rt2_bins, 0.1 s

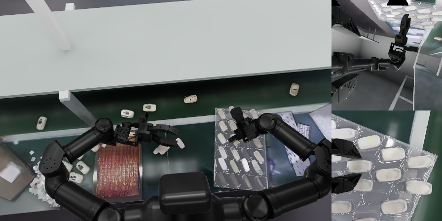R 322 -363 37, 0 0 -100, 22 -97 0, 39. L 295 -28 308, -28 -96 4, 27 -4 96, 92. Camera 77 42 1265, 35 -2 -94, -9 -100 -1

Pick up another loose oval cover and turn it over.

0 129 128 132 128 127 128 132 128 128 128 128 128 128 36
